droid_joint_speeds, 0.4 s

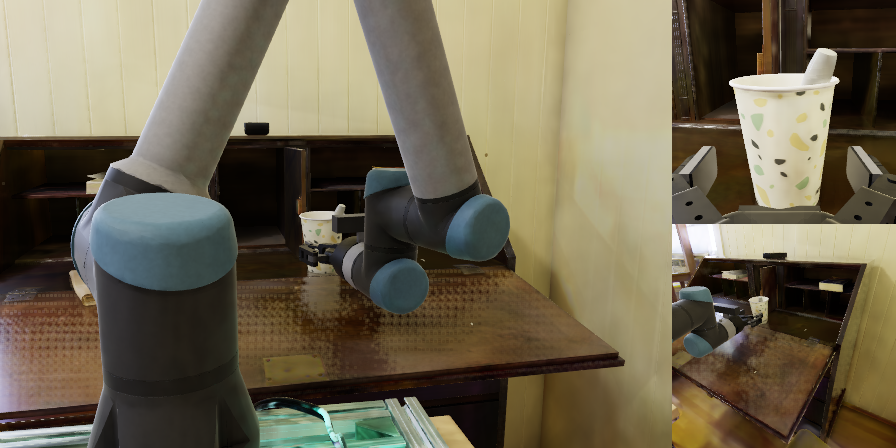R joints -249 -63 131 -66 11 -181, 490 -227 61, 99 17 -1, 17 -99 0, 85. Camera -480 -62 280, 97 -17 -18, -18 -98 0

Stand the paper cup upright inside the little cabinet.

[0.12, 0.06, -0.07, 0.00, 0.12, 0.01, 0.01]
